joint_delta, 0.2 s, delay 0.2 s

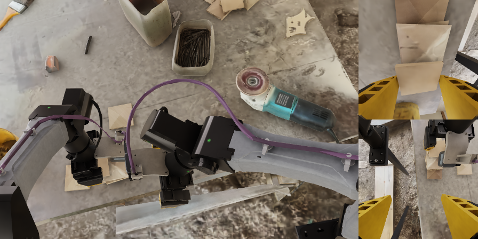R joints 59 99 81 -42 -15 -27, 186 78 147, 2 54 -84, 100 -1 2, 93. L joints -13 100 66 -61 -1 75, 274 252 46, -9 4 -99, -100 -4 9, 67. Camera -7 -7 849, 41 3 -91, -17 -98 -11

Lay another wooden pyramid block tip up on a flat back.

R499499502494499499501 L489470489500518511459
